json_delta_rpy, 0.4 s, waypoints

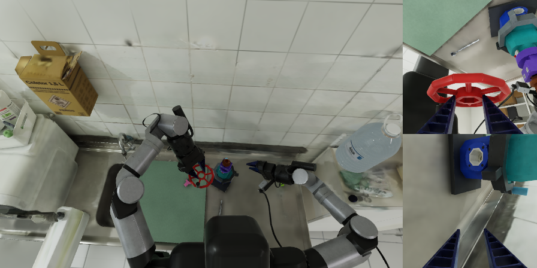R 454 -195 86, 36 72 -59, 30 51 81, 35. L 361 60 267, -37 -33 -87, 68 -73 -1, 38. Camera 58 50 1170, 48 0 -88, -2 -100 -1

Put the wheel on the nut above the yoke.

{"right": {"position": {"x": 0.0, "y": 0.2, "z": 0.2}, "rotation": {"roll": 0.0, "pitch": -0.1, "yaw": 0.0}}, "left": {"position": {"x": 46.6, "y": -81.9, "z": 12.0}, "rotation": {"roll": -0.3, "pitch": -0.3, "yaw": 16.6}, "grip": 0.00}}
